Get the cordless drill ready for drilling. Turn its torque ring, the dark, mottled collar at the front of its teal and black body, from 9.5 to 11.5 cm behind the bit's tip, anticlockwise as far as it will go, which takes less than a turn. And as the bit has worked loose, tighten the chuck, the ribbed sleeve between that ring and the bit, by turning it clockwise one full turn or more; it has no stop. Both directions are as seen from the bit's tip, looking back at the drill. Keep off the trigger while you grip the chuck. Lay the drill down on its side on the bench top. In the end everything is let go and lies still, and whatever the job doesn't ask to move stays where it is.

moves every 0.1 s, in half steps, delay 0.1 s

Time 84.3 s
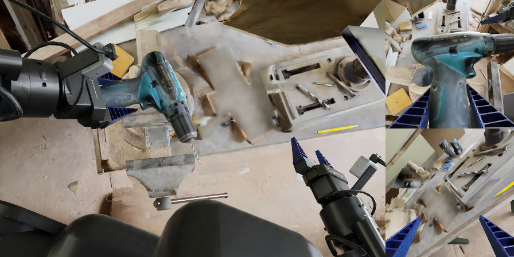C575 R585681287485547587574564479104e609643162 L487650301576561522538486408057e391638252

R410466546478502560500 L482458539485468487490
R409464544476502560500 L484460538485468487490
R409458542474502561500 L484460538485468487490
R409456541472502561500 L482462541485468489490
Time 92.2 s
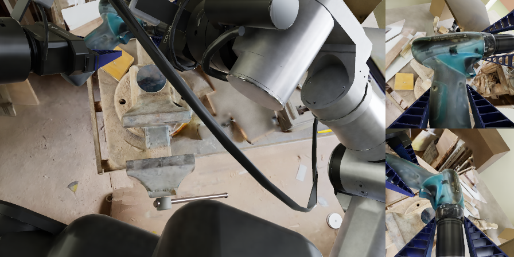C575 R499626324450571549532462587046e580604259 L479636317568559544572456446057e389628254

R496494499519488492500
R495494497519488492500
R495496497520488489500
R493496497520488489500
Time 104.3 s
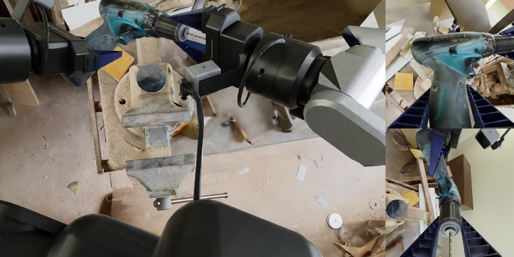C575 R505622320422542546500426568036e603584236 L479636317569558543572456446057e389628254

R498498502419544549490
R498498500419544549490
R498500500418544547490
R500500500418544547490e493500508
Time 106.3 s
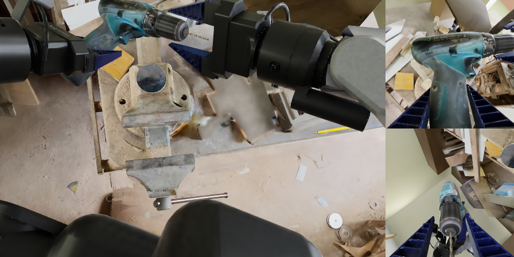C575 R504622320422543546506578437055e600579237 L479636317568559543572456446057e389628254

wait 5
R515492493500500500515
R527484484500500500515
R560466466502500500509
R581454451
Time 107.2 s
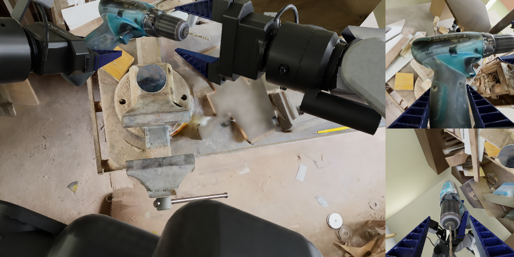C575 R510619316422543546507578437070e603578231 L479636317568559543572456446057e389628254

R592446441502500502500 L507506494496502501490
R589448429 L512512489492506502490
R580452415503498505500e556524400 L528528478487512505490
R567452403508496508500e553536394 L541538471481516508490
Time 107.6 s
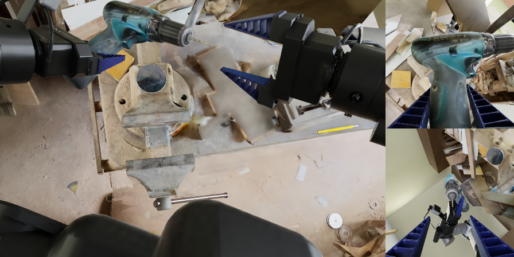C575 R529608302421541546506579439070e612578212 L482639315569562537570454446057e389624257

R559454397508494508500 L559546462476518511490
R559456397508494507500 L568548465473518516490
R560456399508494508500 L565544471476514520490
R558454401510494508500 L558536483482506522490
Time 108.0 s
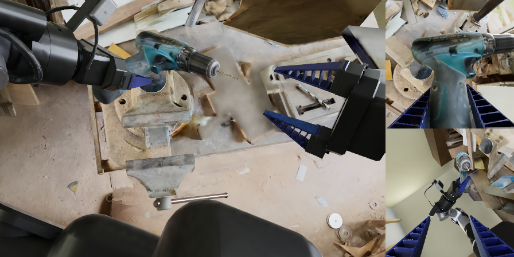C575 R541599281417534545503582443070e619584192 L496648306566573516567451445056e394611267

R549462417508494507500 L558530495487500525490
R539468434507496505500 L580530491486500530490e615578643
R527478457 L612534496491496541490e680566665
R518484471 L628536505495490552490e730530652
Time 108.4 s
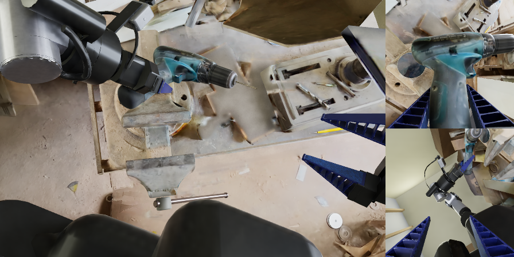C575 R550593268415529543502585447070e619588178 L507655306553584510577457453057e412608284

R508492488 L624538522505478552490e734494606
R503496497e494490493 L601540533514470544490
Re495490497 L571558546518462537490
L563570546521460532490
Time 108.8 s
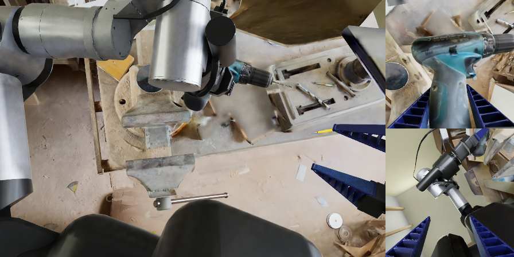C575 R550592266415529543502585447070e619588176 L529664311521595523594486469057e451611300

L548586549526458525490e620500486
L539594549529456518490e608510478
L523602550532458514490
L518606545533460509490
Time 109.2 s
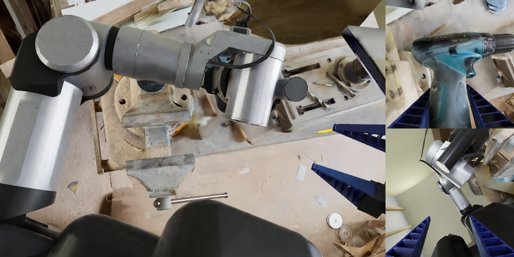C575 R550592266415529543502585447070e618588176 L540683320501590543600500498057e475615297

L506602538529464504490
L499596533527468502490
L491572526521476502490
L492554520515484501490
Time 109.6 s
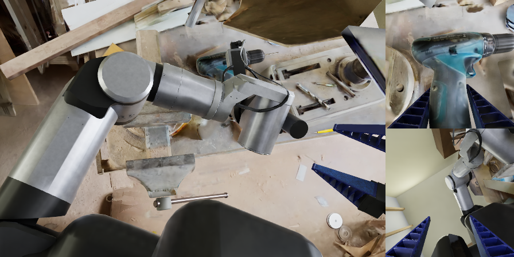C575 R551592266415529543502585447070e618588176 L543702325490582556598498520057e487625291

L490536521511490502490
L490528519507494505490
L489524517505496505490
L489522517505498503490
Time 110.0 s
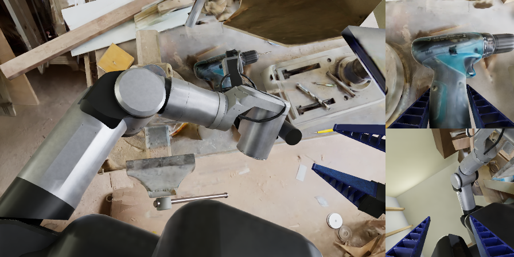C575 R551592266415529544502585447070e618588176 L544709327489580559597497524057e490630288

L487516515
L486514509
L485510505
L485506505
